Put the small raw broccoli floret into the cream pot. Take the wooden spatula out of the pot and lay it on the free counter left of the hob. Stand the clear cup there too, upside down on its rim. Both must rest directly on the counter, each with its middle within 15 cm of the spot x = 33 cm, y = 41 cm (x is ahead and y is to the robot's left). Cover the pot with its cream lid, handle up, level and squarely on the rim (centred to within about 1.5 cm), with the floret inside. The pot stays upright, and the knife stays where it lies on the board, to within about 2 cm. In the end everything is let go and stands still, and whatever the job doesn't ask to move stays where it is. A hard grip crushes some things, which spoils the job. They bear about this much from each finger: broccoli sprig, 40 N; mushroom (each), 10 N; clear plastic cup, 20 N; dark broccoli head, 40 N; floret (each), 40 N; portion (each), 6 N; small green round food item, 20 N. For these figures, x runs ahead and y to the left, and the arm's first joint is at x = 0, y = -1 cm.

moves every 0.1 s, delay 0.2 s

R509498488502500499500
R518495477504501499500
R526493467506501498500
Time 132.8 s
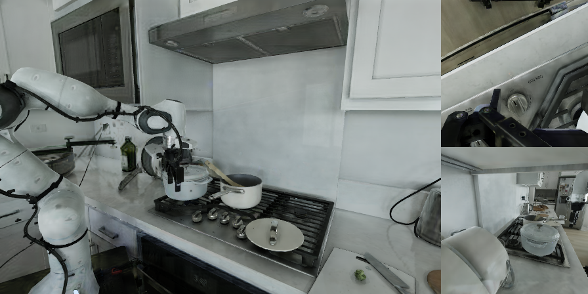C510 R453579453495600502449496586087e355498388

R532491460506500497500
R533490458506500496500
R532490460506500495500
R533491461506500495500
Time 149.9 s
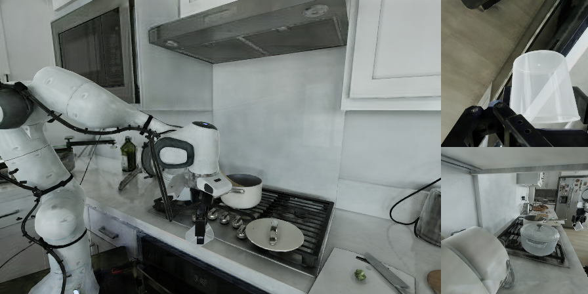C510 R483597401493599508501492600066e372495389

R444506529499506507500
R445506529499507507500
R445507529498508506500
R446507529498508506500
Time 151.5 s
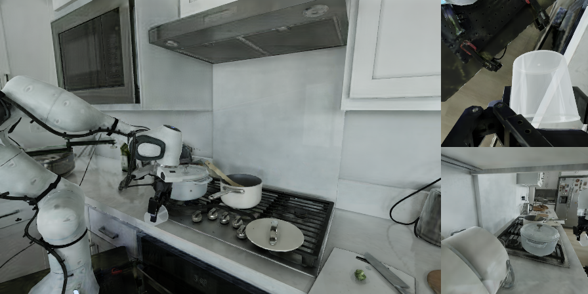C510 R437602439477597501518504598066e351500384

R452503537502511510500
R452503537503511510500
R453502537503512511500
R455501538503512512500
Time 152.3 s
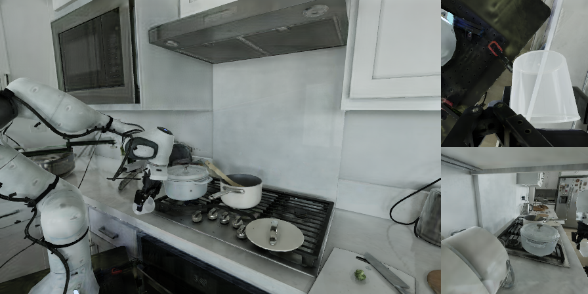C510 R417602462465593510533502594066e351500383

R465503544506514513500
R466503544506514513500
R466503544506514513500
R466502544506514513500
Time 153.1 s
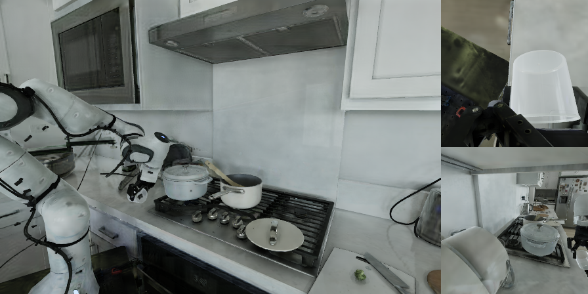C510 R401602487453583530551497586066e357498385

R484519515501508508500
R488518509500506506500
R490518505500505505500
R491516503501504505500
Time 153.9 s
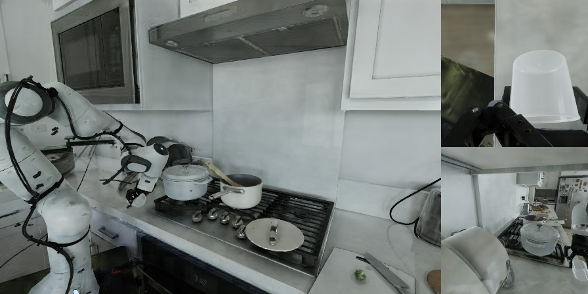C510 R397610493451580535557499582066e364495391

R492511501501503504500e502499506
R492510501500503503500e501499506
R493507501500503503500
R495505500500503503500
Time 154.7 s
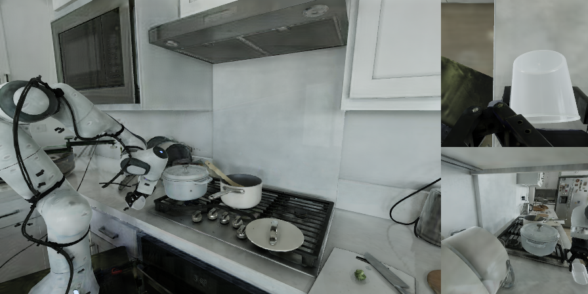C510 R396613494450579535557499582066e365495393

R497502498
R498500499
hold
hold
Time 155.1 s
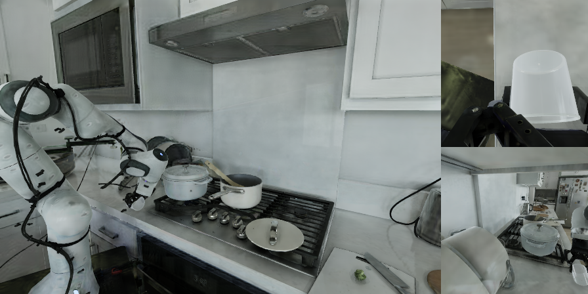C510 R395614494449578536559500581066e365495393

hold
R500499500500500500517
R500499500500500500517
R500499500500500500515
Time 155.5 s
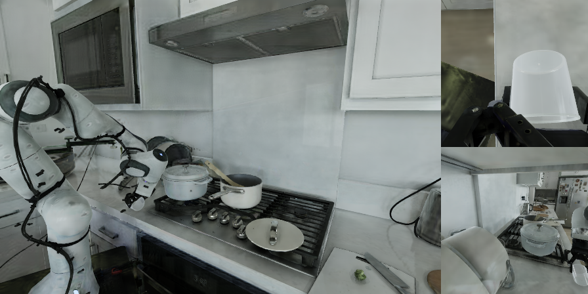C510 R395614494449578536559500581068e365495393

R500499500500500500506
hold
hold
hold
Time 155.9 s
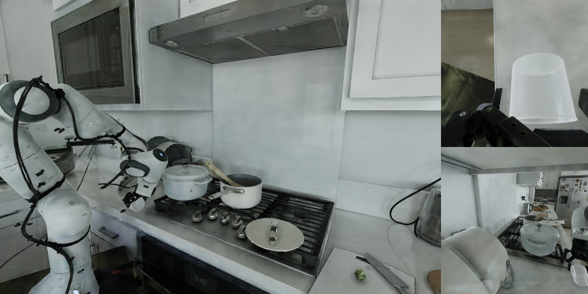C510 R395614494449578537559500581083e364495393

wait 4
R500500499496500493500
R500501499491500487500
R500502499486500481500
R500502499483500477500
R501501500483500475500
R503501500483500475500
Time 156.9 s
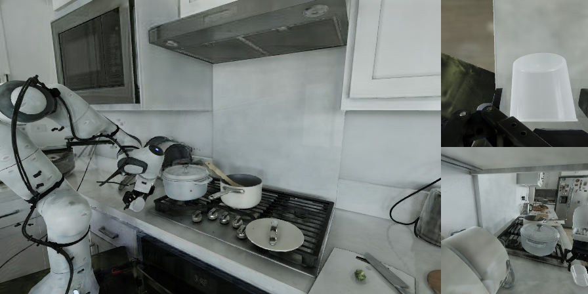C510 R395615493460587528559501581083e361496392

R505501500484500475500
R507501500484500476500
R508501501484501476500
R507501502484501476500
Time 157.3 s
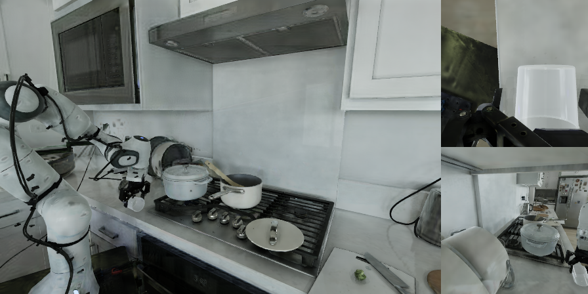C510 R394615493482598512558501581083e354498391

R506501502483500477500
R504501502483500478500
R503500502482500478500
R502500503482500479500
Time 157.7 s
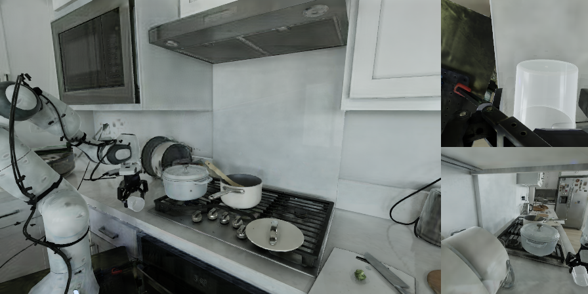C510 R396616492507600496559499581083e348499395

R501500505482500479500
R500501506482500480500
R498501507482500480500e505498544
R497500508483500481500e509498547
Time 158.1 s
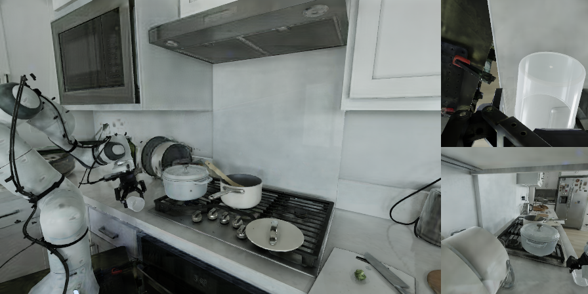C510 R397616490531593479559498580083e344500402

R496500510484499483500
R496499510486499485500
R495498511487499486500
R495497511488500487500
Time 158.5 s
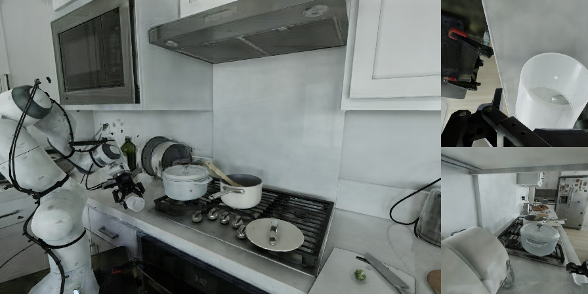C510 R398616490550579464559498580083e342501413

R494496511490499489500
R495495512492499491500
R496494511495498494500
R497493511497498497500
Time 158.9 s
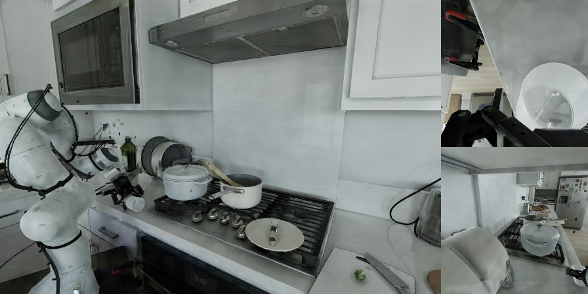C510 R397617490559567455560500580083e341504421

R497493510498498499500
R496494510
R496495510
R496496509
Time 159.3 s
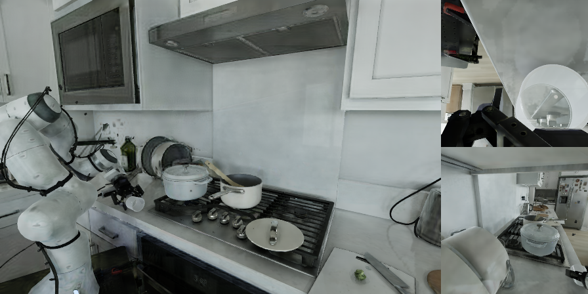C510 R398616490561564454560500580083e339505424

R497497506
R498499503
hold
hold
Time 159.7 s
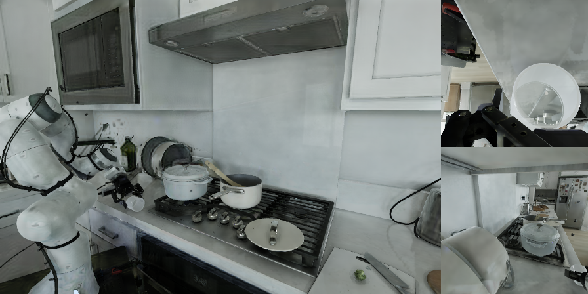C510 R397615493562564454559500581083e339506424

hold
hold
hold
hold
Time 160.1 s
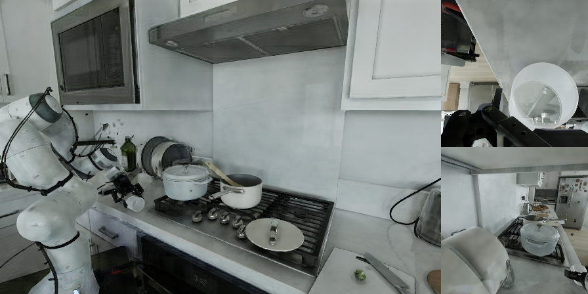C510 R397615493562564454559501581083e339505425

hold
hold
hold
hold
hold
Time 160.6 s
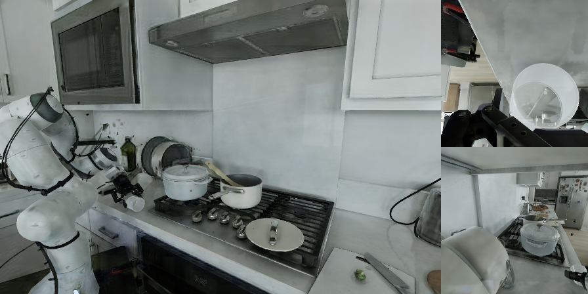C510 R396615493561565454559501581083e339505425

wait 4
R501500500501500499480
R500500500501500499480
R500500500501500499483
R500500500501500499492
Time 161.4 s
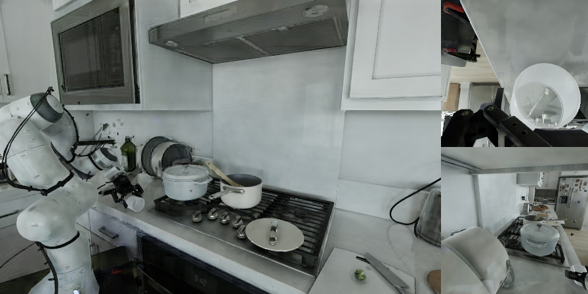C510 R397615492561564454559501581071e340505425

hold
hold
hold
hold
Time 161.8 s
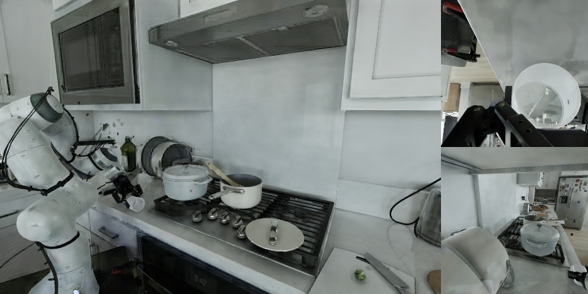C510 R397615492562564454559501581063e340505425

hold
hold
hold
R498490502505500507500
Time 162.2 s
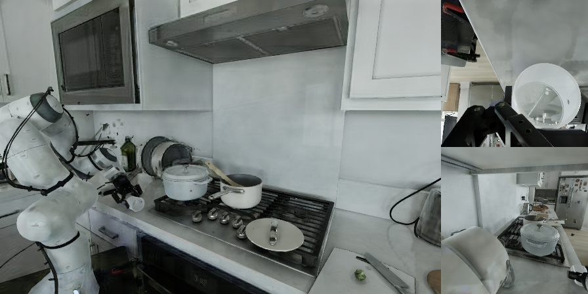C510 R397615492562564454559500581063e340505423

R496480504510500513500
R491477506513500520500
R486483506514499525500
R483489506514499527500
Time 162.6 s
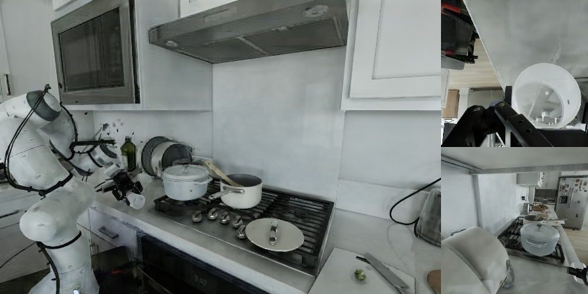C510 R397609493558571460560496580063e343502418

R482491506514499526500
R486492505511498517500
R492492504507498509500
R495494502505498503500
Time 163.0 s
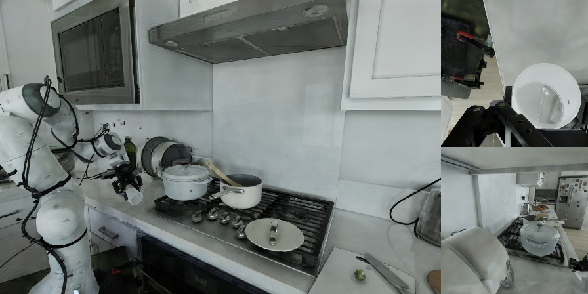C510 R393606495537588470561502580063e350498408

R497495501503498502500
R498496501502498501500
R499496501
R499496501
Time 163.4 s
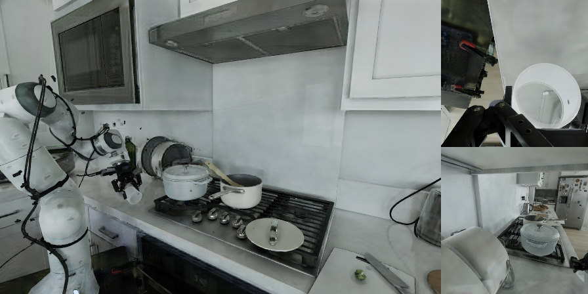C510 R392606495535589472560501580063e349498405

R500497500
R501498500
hold
hold
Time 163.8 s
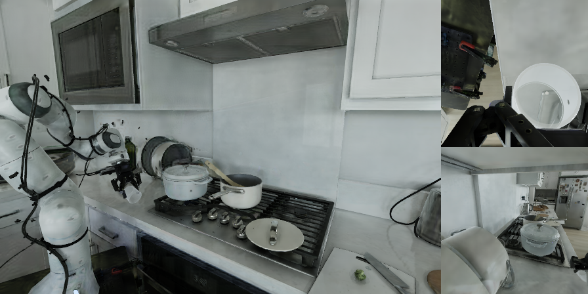C510 R392605495536590474559500581063e347499404

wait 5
R499501501
R498501501
R498501501
R499501501
hold
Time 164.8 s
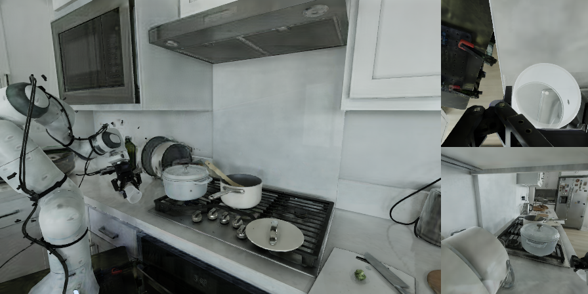C510 R392605495536590474559500581063e347499403

hold
hold
hold
hold
